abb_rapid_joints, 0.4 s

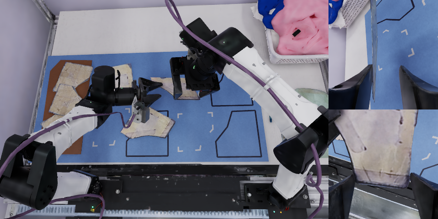R joints 39 111 112 -74 -9 30, 288 -16 188, 11 33 -94, 20 -93 -31, 79. L joints -16 86 40 13 61 81, 320 82 134, 15 -95 -27, -66 11 -75, 36. Camera 4 6 849, 33 7 -94, 3 -100 -7
T_ROB_R: MoveAbsJ [39.3,111.1,112.1,-73.6,-9.5,30.0], vmax, fine, tool0;
T_ROB_R: g_MoveTo 79.1;
T_ROB_L: MoveAbsJ [-15.9,85.6,39.5,12.8,61.2,81.4], vmax, fine, tool0;
T_ROB_L: g_MoveTo 36.2;

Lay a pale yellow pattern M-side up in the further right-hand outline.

T_ROB_R: MoveAbsJ [39.6,113.4,113.7,-76.0,-13.3,29.7], vmax, fine, tool0;
T_ROB_R: g_MoveTo 72.8;
T_ROB_L: MoveAbsJ [-16.0,85.6,39.1,13.2,61.2,80.4], vmax, fine, tool0;
